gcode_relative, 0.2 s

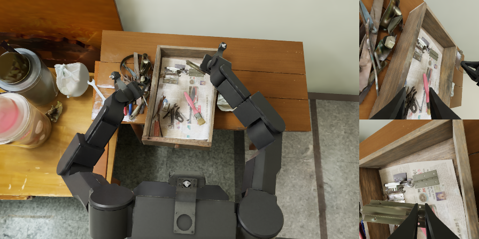R 638 -75 141, 43 27 -86, -23 -89 -40, 9. L 505 198 168, 65 -45 -61, 21 -66 72, 31. Camera 17 23 1231, 32 1 -95, 6 -100 1

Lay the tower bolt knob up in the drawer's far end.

T1 G91 G1 X9.4 Y-0.1 Z-6.0 A-3.3 B-3.6 C0.9 S0.0
T2 G91 G1 X3.5 Y22.9 Z-1.1 A2.4 B3.0 C1.3 S32.5
